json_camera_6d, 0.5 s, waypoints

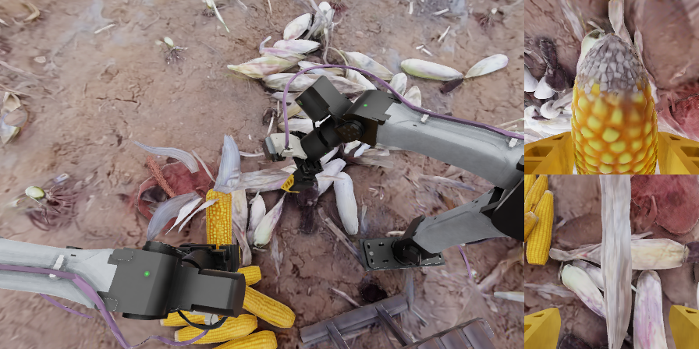R 41 -7 621, -65 50 58, -30 -86 41, 68. L -90 160 559, 22 -1 98, -97 4 22, 48. Camera 991, 4 -41 -91
{"right": {"position": [0.041, -0.007, 0.621], "rotation": [-0.701, -0.094, -0.707, -0.298, -0.862, 0.410], "gripper": 0.068}, "left": {"position": [-0.090, 0.160, 0.559], "rotation": [0.047, 0.999, 0.005, -0.974, 0.045, 0.221], "gripper": 0.048}}

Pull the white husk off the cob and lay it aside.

{"right": {"position": [0.017, 0.004, 0.635], "rotation": [-0.687, -0.094, -0.720, -0.296, -0.869, 0.396], "gripper": 0.070}, "left": {"position": [-0.090, 0.160, 0.559], "rotation": [0.047, 0.999, 0.004, -0.974, 0.045, 0.221], "gripper": 0.005}}
